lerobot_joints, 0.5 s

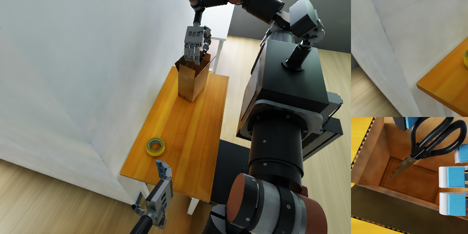R joints 11 69 100 31 -133 -103 68, 396 -387 293, -12 -29 -95, -43 -85 31, 42, tips -98 -59 140, -117 -137 144, -70 -122 129, -44 -139 126. L joints -93 -52 -123 92 -102 -129 -26, 390 473 164, 94 -1 -34, -1 -100 2, 144, tips -104 36 147, -157 205 127, -127 221 127, -94 233 128. Camera 194 601 942, 22 -57 -79, -93 -36 0
{"right_j1.pos": 10.7, "right_j2.pos": 68.8, "right_j3.pos": 99.9, "right_j4.pos": 30.7, "right_j5.pos": -133.4, "right_j6.pos": -102.9, "right_j7.pos": 67.7, "right_grip.pos": 29, "right_thumb_x.pos": -98.4, "right_thumb_y.pos": -59.1, "right_thumb_z.pos": 140.1, "right_index_x.pos": -117.1, "right_index_y.pos": -137.4, "right_index_z.pos": 144.1, "right_middle_x.pos": -70.0, "right_middle_y.pos": -122.2, "right_middle_z.pos": 128.9, "right_ring_x.pos": -44.5, "right_ring_y.pos": -138.7, "right_ring_z.pos": 125.9, "left_j1.pos": -93.2, "left_j2.pos": -52.4, "left_j3.pos": -123.4, "left_j4.pos": 92.1, "left_j5.pos": -101.9, "left_j6.pos": -129.0, "left_j7.pos": -25.7, "left_grip.pos": 99, "left_thumb_x.pos": -104.4, "left_thumb_y.pos": 35.5, "left_thumb_z.pos": 147.2, "left_index_x.pos": -157.1, "left_index_y.pos": 204.9, "left_index_z.pos": 127.1, "left_middle_x.pos": -126.5, "left_middle_y.pos": 221.0, "left_middle_z.pos": 126.6, "left_ring_x.pos": -93.8, "left_ring_y.pos": 233.0, "left_ring_z.pos": 127.5}

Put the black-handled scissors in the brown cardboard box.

{"right_j1.pos": 7.5, "right_j2.pos": 68.7, "right_j3.pos": 99.6, "right_j4.pos": 31.0, "right_j5.pos": -133.1, "right_j6.pos": -101.6, "right_j7.pos": 64.5, "right_grip.pos": 28, "right_thumb_x.pos": -98.4, "right_thumb_y.pos": -59.7, "right_thumb_z.pos": 139.7, "right_index_x.pos": -117.0, "right_index_y.pos": -137.2, "right_index_z.pos": 144.1, "right_middle_x.pos": -70.4, "right_middle_y.pos": -122.8, "right_middle_z.pos": 129.3, "right_ring_x.pos": -44.5, "right_ring_y.pos": -138.7, "right_ring_z.pos": 125.9, "left_j1.pos": -93.2, "left_j2.pos": -52.4, "left_j3.pos": -123.4, "left_j4.pos": 92.1, "left_j5.pos": -101.9, "left_j6.pos": -129.0, "left_j7.pos": -25.7, "left_grip.pos": 99, "left_thumb_x.pos": -104.4, "left_thumb_y.pos": 35.5, "left_thumb_z.pos": 147.2, "left_index_x.pos": -157.2, "left_index_y.pos": 205.0, "left_index_z.pos": 127.0, "left_middle_x.pos": -126.8, "left_middle_y.pos": 221.5, "left_middle_z.pos": 126.3, "left_ring_x.pos": -94.1, "left_ring_y.pos": 233.6, "left_ring_z.pos": 127.2}
